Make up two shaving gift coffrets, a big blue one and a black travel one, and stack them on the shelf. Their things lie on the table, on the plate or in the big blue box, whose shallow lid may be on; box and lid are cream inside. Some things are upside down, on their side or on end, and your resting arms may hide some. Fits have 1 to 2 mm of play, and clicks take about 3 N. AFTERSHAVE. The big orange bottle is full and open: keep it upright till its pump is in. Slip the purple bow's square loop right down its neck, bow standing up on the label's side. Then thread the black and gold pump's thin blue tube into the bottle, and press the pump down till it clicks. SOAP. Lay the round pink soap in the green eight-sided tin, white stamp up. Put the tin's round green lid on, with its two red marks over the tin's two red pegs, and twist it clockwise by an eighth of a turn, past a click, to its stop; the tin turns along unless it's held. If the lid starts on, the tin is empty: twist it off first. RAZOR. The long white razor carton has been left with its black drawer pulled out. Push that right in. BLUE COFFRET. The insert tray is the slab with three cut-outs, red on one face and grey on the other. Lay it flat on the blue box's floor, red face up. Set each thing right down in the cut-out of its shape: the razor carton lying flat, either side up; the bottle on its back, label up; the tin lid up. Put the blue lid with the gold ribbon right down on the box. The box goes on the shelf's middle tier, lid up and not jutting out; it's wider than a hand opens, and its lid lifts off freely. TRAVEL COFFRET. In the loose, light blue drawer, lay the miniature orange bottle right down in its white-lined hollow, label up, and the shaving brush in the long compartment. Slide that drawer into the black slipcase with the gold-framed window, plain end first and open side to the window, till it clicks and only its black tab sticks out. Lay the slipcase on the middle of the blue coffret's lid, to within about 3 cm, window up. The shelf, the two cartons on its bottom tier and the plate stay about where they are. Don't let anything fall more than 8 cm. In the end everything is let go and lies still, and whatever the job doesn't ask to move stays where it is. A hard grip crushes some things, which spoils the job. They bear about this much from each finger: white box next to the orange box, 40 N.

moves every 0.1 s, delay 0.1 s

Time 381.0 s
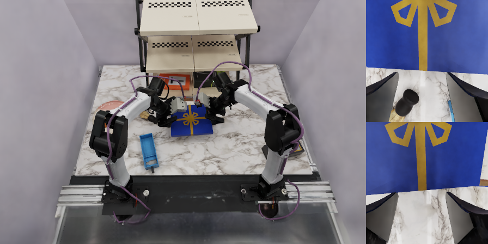C560 R536717384453588503495494600069 L487719381557582508507505400070

R496497498 L503497500
R496497497 L503497500
R495497496 L504497500
R494498495499499502500 L505497500501501498500
R495497495498499503500 L505497500
R496497495498499503500 L505497500
R496496495498499503500 L505497501
R496496495498499503500 L504497502
R496496494498499503500 L504498503
R496495494498499503500 L504498503
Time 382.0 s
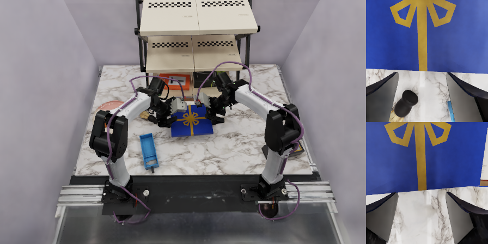C560 R536717384452588503495494600069 L487719381557582507506504400070

R496495494498499503500 L504498503
R496495494498499503500 L504498503
R496495494498499502500 L503498503
R497495494 L503498503
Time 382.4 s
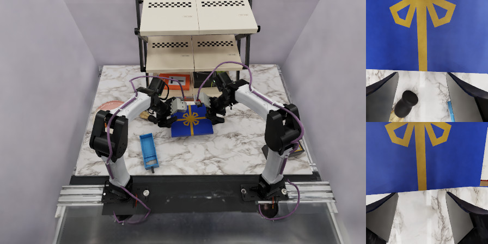C560 R536717384452588502495494600069 L487720381557582507506504400070

R497495494 L503498503
R497495494 L503498503
R496495494 L503498503
R497495494 L503498503
R497495494 L503498503
R497495493 L503498503
R496496493 L503498503
R497495494 L503498503
R495496493498499503500 L505498503501501497500
R494496492498499503500 L506498503501501497500
R494497492499499503500 L505499504502500497500
R494497493499499504500 L504499506502500497500
R493498494500499504500 L504501507503500497500
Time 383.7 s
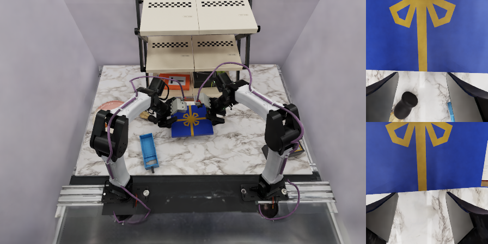C560 R536718383452588502495495600069 L488720381558581506505504400070

R493498496500499504500 L504502508503500497500
R493499496500499504500 L504506506503500498500
R493500497500499504500 L503508505
R494501497500499503500 L503507504501500498500
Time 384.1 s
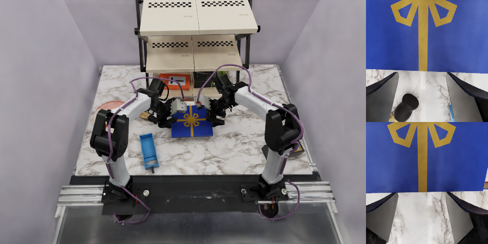C560 R537721382452588501494496600069 L488722381558581507506505400070

R496501496499499503500 L503506503
R497499497499499503500 L505503505
R500500498 L505502507
R503500501 L507501510
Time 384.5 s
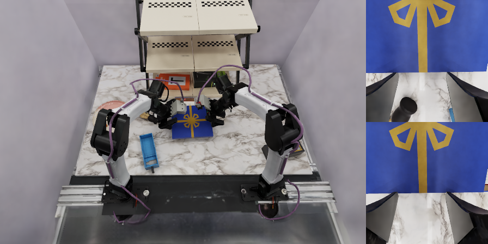C560 R536721383449586501494495600069 L488723381560580506505504400070

R505501503 L508501513
R506501505 L509500515
R509502506499499497500 L507498516502500502500
R515502508499501495500 L501497516502498505500
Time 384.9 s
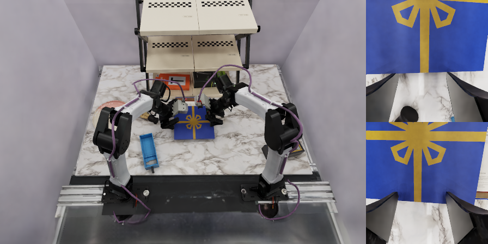C560 R533721383444583500493496600069 L492725382563577504504502400070

R517499511500501494500 L497498516502497507500
R518502509499502495500 L494501513501497508500
R520505508498502495500 L491503510499497509500
R520508505497502495500 L489504508498497511500
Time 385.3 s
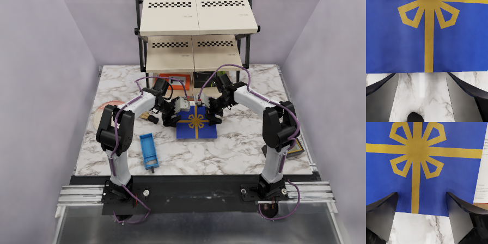C560 R532722385441581498492496600069 L494724384564577503503502400070

R519512504496502494500 L489506507498497512500
R520515503496502493500 L489506507499497511500
R521519502496503492500 L490506508500498511500
R520520500496503490500 L488507507501498511500
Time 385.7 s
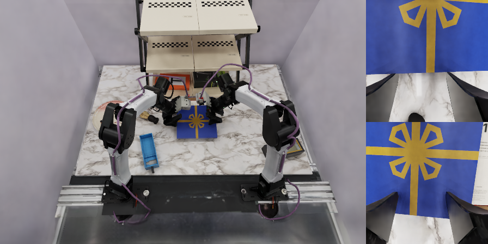C560 R532721386437578496492498600069 L495725385563578501503498400070

R519521498497503489500 L486507506502498510500
R520522496497502488500 L486507505503498510500
R521522495496503487500 L486507504503498510500
R523523495496503487500 L486507504502497510500
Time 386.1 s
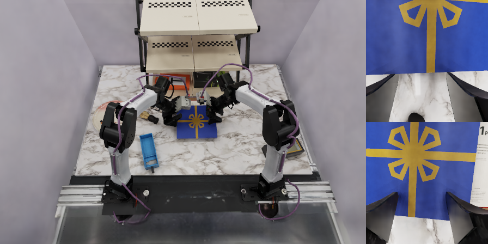C560 R531721387435576497492497600069 L495725385562578500503497400070

R523522495496503487500 L486507504502497510500
R523522494496503487500 L486507504502498510500
R524522494496503487500 L486507504503498510500
R524522494495503486500 L486507504503498510500
R524522494495503486500 L486507504502497510500
